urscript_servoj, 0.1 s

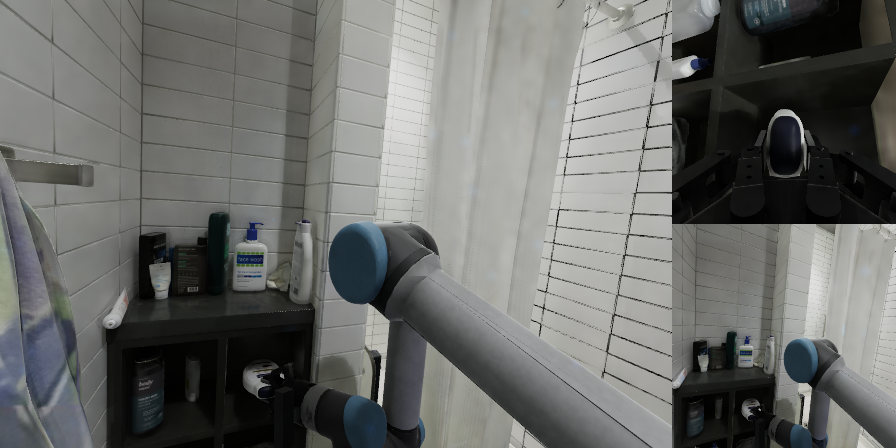R joints -165 -22 113 -254 -86 -82, 595 312 120, 90 31 -29, 33 -6 94, 30. Camera 22 507 576, 85 -52 -9, -51 -86 8
servoj([-2.8879, -0.3856, 1.9651, -4.4246, -1.4955, -1.4252])
rq_move(166)

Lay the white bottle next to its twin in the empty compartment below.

servoj([-2.8864, -0.2461, 1.8522, -4.5609, -1.5106, -1.4802])
rq_move(255)
